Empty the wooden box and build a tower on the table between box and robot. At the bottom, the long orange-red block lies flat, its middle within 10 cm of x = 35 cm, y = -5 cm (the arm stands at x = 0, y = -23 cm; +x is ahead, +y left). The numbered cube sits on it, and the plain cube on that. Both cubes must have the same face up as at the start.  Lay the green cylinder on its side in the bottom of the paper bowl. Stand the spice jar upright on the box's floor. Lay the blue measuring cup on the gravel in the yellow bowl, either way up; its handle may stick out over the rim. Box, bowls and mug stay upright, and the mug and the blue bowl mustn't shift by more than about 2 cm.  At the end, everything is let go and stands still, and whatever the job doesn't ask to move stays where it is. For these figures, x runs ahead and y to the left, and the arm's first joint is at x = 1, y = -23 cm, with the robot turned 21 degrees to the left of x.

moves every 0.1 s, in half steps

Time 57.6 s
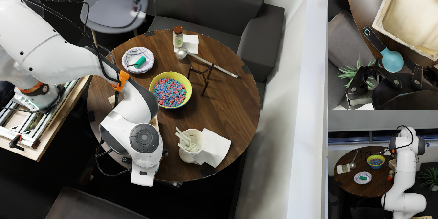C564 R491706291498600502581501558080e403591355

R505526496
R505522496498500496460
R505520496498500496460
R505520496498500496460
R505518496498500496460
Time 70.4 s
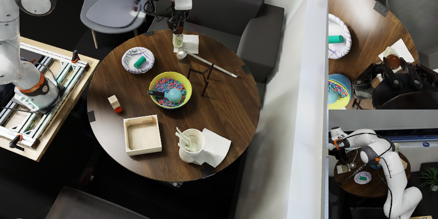C564 R520683444499600501566500575044e410593398

R497498493
R497498493
R497498493
R495498493
R496488495
R497476497
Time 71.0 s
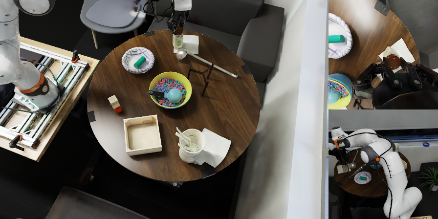C564 R520683442500600501567500575044e409593398

R498446501
R497418503
R495404504
R499400507
R500420511
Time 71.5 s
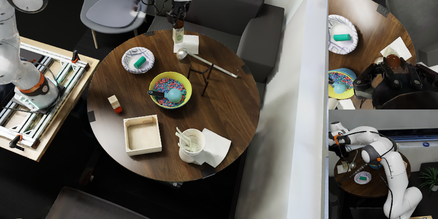C564 R519671441501600500567499574044e407590397

R501444513
R502468514
R501482517
R501488517
R501488517
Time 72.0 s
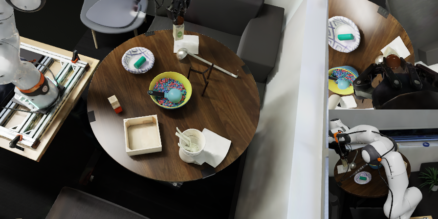C564 R519667440501600500567499574044e406589397

R502488519
R506488519
R508492518
R510496513
R508500508
